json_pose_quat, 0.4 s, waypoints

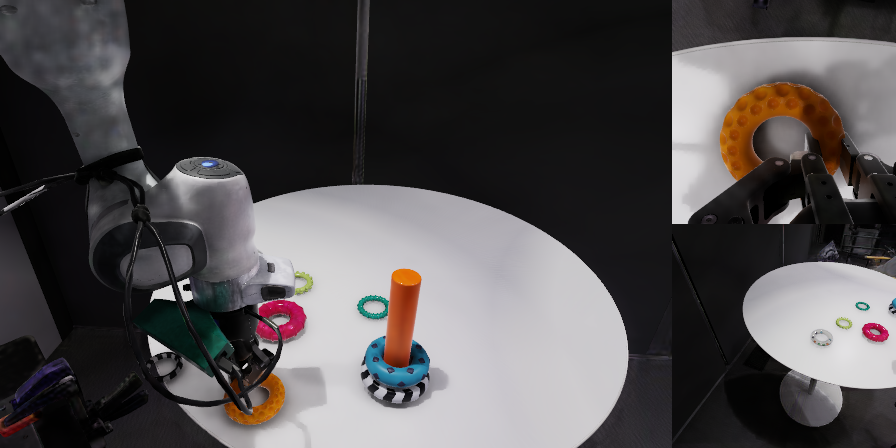R 393 -59 16, 0 0 -100, -17 99 0, 19. Camera 178 -487 542, 61 63 -49, 72 -69 0
{"arm": {"position": [0.393, -0.059, 0.016], "rotation": [0.002, 0.086, -0.996, 0.001], "gripper": 0.019}}

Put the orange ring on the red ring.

{"arm": {"position": [0.426, -0.030, 0.056], "rotation": [0.002, 0.113, -0.994, 0.000], "gripper": 0.000}}
